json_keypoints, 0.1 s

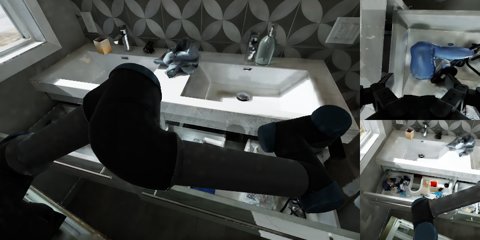R 481 -771 -109, 29 -11 -95, -95 -11 -28, 85. Camera 18 -502 480, 66 25 -71, 29 -95 -6
{"arm": {"points": [446.8, -758.1, 4.9, 531.4, -765.1, -94.8, 431.5, -776.7, -123.8]}}

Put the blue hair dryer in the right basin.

{"arm": {"points": [446.8, -757.9, 0.0, 531.1, -764.4, -99.8, 431.3, -776.0, -128.7]}}
